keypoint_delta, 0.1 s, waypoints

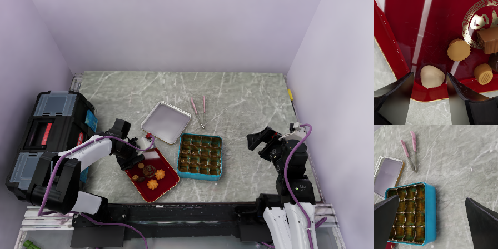R 287 763 398, -8 38 92, 86 49 -13, 89. L -212 954 389, 32 94 15, 40 1 -92, 47. Camera 979, 2 86 52, 100 -3 0

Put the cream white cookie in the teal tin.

R500500499500499500500499500 L500504499498499502502500494
